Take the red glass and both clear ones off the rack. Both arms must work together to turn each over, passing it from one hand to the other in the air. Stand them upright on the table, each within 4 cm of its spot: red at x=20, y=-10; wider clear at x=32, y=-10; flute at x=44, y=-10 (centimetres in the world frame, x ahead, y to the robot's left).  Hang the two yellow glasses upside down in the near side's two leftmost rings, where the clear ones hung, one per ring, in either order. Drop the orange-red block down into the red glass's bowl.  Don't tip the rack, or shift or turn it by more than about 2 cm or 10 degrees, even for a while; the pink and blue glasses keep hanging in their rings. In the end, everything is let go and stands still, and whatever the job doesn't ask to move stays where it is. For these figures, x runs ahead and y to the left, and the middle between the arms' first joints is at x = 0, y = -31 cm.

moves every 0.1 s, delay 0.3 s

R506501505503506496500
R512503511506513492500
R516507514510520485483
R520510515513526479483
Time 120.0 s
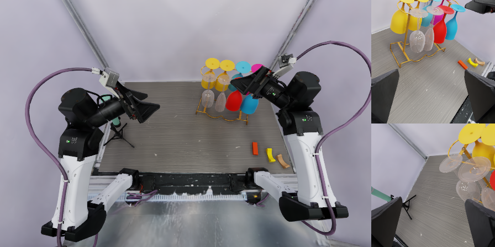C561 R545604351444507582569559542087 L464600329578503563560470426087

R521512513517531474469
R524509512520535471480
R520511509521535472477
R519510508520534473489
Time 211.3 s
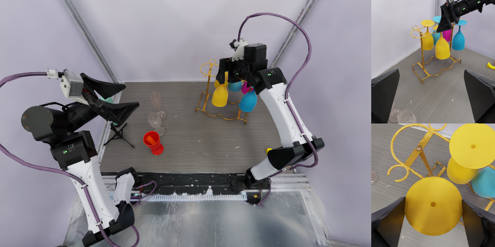C561 R538623381466548581593508535075 L451586324579487560561500421086

hold
R500501500
R500501501
R500504502498500500490
R501506503497500501490
R501510504494499502490
R502513503492499502490
R501514501491499503490
R501517497489498504490
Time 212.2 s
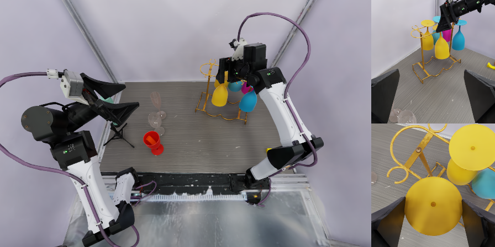C561 R538624383466548581594508534075 L451586324579487560561500421086

R500515496490498504490
R501512497492499504490
R500507498494500503490
R500505498496500502490
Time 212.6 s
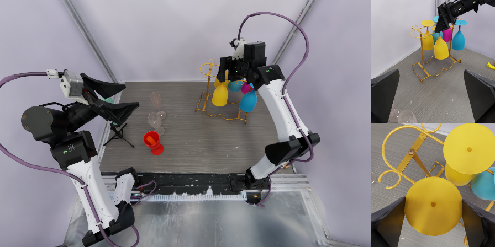C561 R540626385466551579593511534075 L451586324579487560561500421086

R500505496496500501514
R500507494495500501513
R501507491494500500513
R502508489493500500500
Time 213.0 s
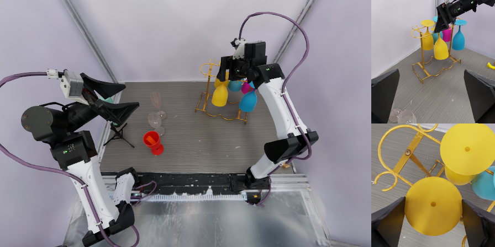C561 R540627386465552578593513533075 L451586324579487560561500421086

R503506484492499500500
R504504481491499500500
R503497477492497500500
R501489474493495500500
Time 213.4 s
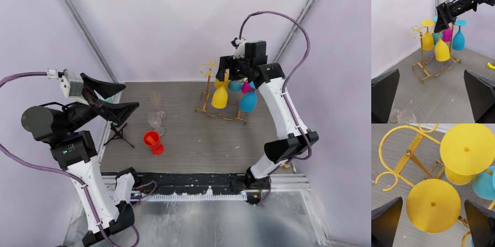C561 R540626386465552578593513533086 L451586324579487560561500421086

R500477480501487501500
R500468487509480501500
R506472501516471499500
R509474510522464497500
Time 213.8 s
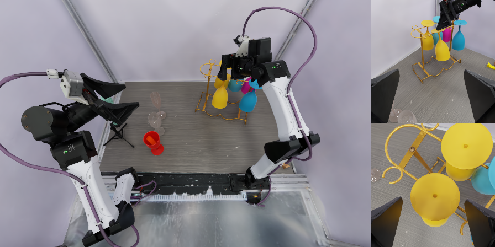C561 R541619382463551578592514535086 L451586324579487560561500421086

R513481522524461496500
R514489530525460496500
R511500534520466496500
R508507533515473496500
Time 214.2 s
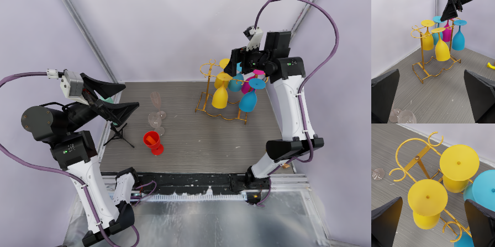C561 R548610386446538575582505557086 L451586324579487560561500421086

R498509527510483497500
R491508521507490498500
R484511512503495499500
R481513509501496500500
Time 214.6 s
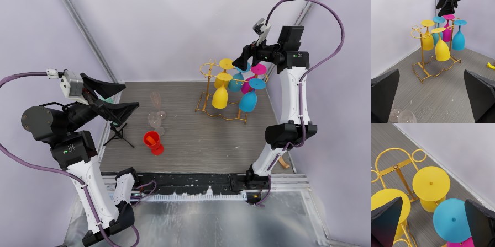C561 R555612400431528567568491573086 L451586324579487560561500421086

R480520503496496501500
R482524498492496501500
R488519496493497501500
R493515496494498501500
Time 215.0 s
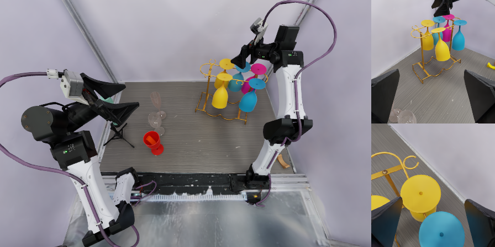C561 R553613404430525566565487574086 L451586324579487560561500421086

R494515496494498501500
R494513496494498501500
R494511496495498501500
R494511496495498501500
